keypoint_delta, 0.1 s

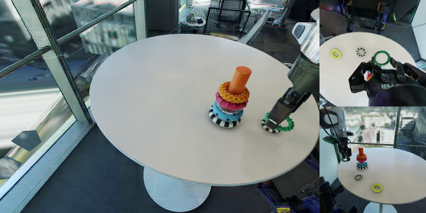R 294 316 268, 2 100 1, -80 2 -60, 63. Camera 449, 1 72 70, 100 -1 0

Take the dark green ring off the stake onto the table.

R497542493487501491501497504
